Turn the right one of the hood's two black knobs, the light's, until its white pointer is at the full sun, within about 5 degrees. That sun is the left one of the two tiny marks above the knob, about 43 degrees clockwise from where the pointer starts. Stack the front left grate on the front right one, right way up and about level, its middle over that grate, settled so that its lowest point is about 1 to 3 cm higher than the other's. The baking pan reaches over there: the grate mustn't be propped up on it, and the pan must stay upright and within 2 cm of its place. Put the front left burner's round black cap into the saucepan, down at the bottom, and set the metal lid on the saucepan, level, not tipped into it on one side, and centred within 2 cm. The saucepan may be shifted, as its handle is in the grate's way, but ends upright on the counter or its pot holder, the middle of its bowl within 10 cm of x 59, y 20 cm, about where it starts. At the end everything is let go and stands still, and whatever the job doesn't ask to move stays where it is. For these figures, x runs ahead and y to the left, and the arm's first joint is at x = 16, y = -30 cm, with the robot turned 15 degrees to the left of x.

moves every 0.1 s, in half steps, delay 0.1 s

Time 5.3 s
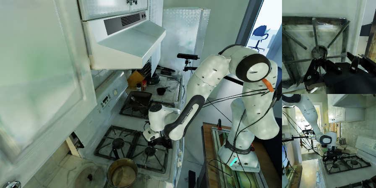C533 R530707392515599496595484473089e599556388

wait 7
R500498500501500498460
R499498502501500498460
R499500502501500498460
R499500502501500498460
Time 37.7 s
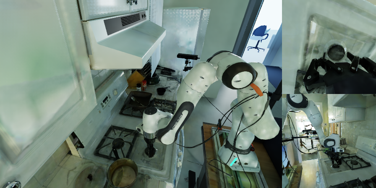C533 R512713396501600500507500400089e589563387

R503496500
R503496500
R503496500
R503496500
R503496500
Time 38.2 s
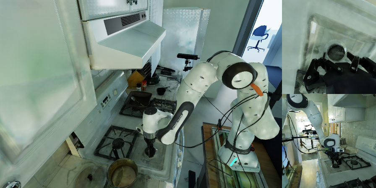C533 R512713396501600500507500400089e589563387

R503498500
R504498501
R504500501
R504500501
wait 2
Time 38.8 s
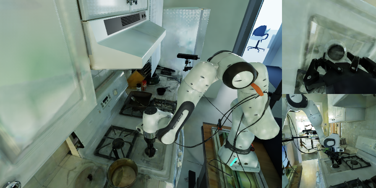C533 R512712396501600500507500400089e589562387

hold
hold
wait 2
R500502500499500502460
R502504501499500502460
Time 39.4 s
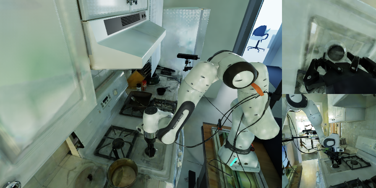C533 R513712396501600500507500400088e590562387

R502504501499500502460
R499504502499500502460
R499500502499500502460
R497498500499500502460
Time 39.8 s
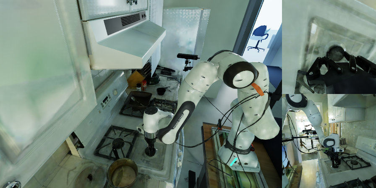C533 R513713396501600500507500400069e590562388

R496470499499500502460
R494442498
R490400493
R486366485
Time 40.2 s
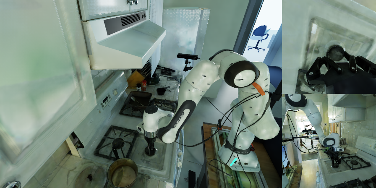C533 R513708396501600500507500400069e594559388

R476348471
R466346458
R452382444
R439424434
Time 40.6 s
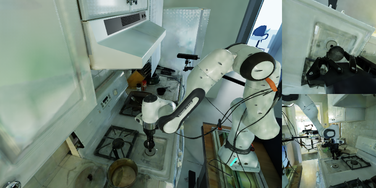C533 R510689393501600500507500400069e603554387

R431458429
R424488424
R418502422
R414512421
